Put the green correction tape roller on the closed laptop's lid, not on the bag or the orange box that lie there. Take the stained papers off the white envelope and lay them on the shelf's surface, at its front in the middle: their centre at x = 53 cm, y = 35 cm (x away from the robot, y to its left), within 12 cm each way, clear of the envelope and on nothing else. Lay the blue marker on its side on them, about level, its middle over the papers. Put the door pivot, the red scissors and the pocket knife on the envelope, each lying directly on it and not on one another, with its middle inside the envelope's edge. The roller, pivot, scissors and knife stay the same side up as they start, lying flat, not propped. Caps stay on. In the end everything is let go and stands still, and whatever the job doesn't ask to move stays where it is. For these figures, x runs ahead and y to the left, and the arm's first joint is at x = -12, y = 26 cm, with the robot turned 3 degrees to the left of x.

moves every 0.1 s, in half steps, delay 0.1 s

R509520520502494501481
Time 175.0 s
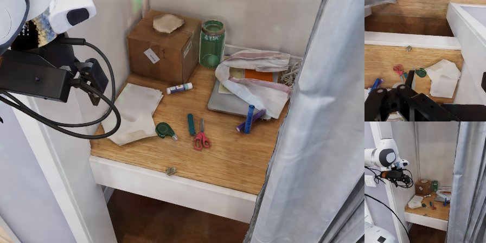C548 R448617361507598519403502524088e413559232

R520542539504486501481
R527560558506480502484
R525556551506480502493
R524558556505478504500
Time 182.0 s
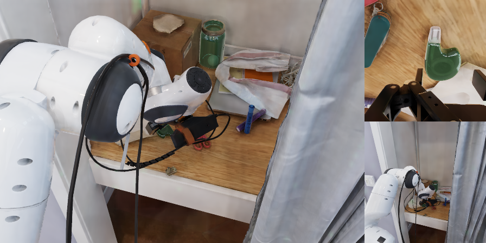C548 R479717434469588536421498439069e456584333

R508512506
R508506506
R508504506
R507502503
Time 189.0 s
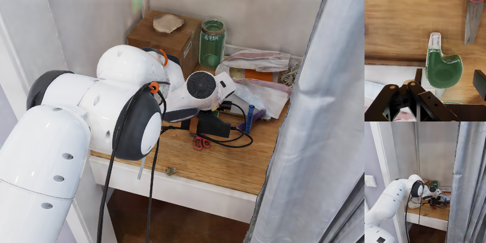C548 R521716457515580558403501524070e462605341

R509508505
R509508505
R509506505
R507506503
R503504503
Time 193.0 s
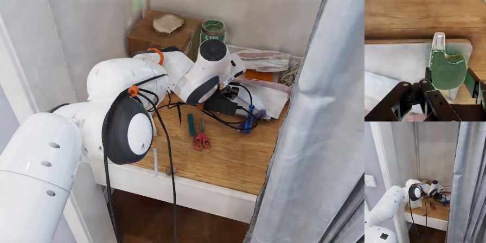C548 R527715468514589543405499531048e457622347

R510504500
R508504499
R507504498
R503504497
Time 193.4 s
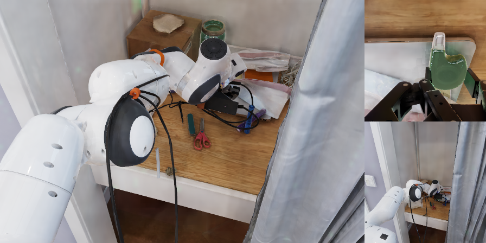C548 R529715468514589543405500532048e458624347

R500504497
R497504497
R497504497
R497504497
R497504497
R497504497
R497504497
R497504497
R497504497
R497504497
R497504497499500502516
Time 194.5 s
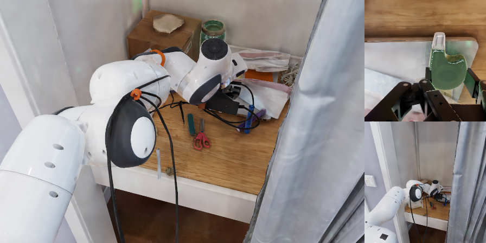C548 R529716468515589543405500532048e458624347

R497504497499500502516
R497504497500500503516
R500498500502500501510
R503446505
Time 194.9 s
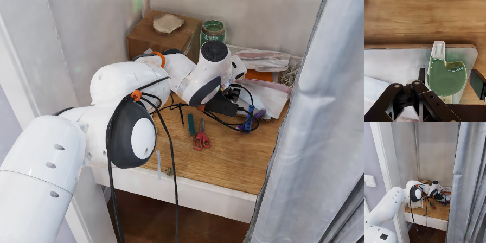C548 R528718467514590541405500532063e459624347

R504400508
R484392487506492499500
R463398460506482499500
R450422441504478501500
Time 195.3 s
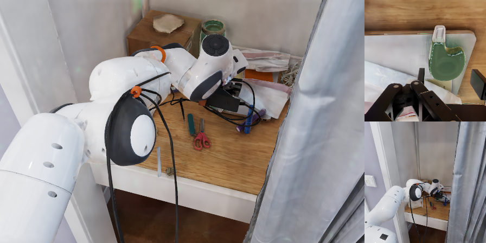C548 R529711468514589543405500531064e458620346

R432450425506474499468
R421468413507472501468
R422478409508472499471
R422484403508472499481
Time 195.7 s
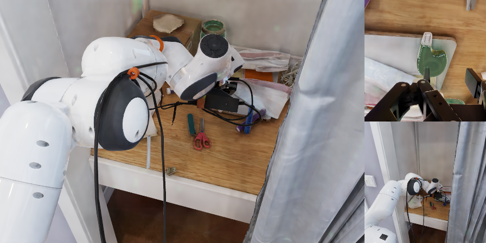C548 R522707462508588547402499519047e457605343

R427482402508472499490
R435482406507474498500
R454476424505480497500
R465480433507484495500
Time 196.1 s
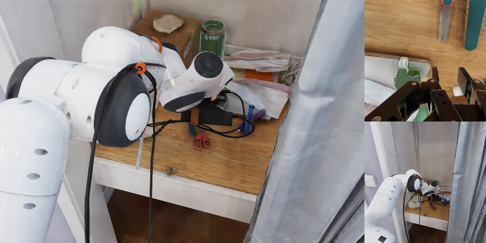C548 R511709452501587550400497506032e458594338

R473482445507486495500
R476488450507488495500
R482490455507490495500
R489488460505492494500
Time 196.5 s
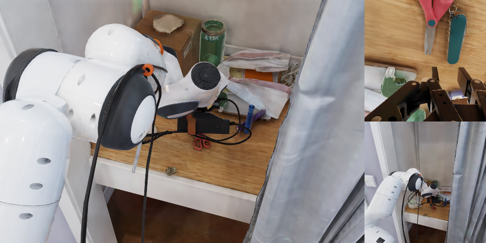C548 R506711446496586551400497499032e461590335

R492484465505494494500
R495482468505494494500
R496482471505494494500
R497484469504496495500
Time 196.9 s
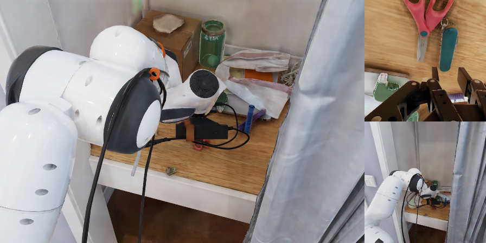C548 R504712443494585553400497495032e463588333

R500482472504496495500
R505480475502498494500
R508478478502500494500
R508476481502502494500
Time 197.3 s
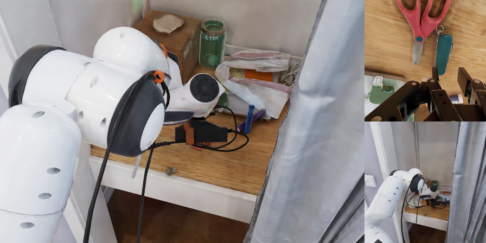C548 R502713442493585553400496492032e464588332

R508476484502502494500
R508478484502502494500
R507480485
R504486488
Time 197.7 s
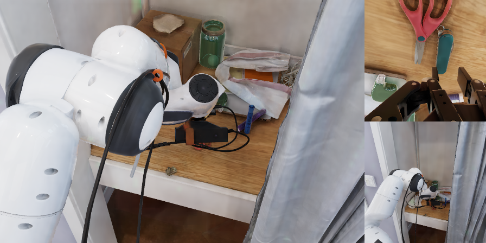C548 R503712441494584553400498493032e464587331

R502492491
R501498496
hold
R500504503
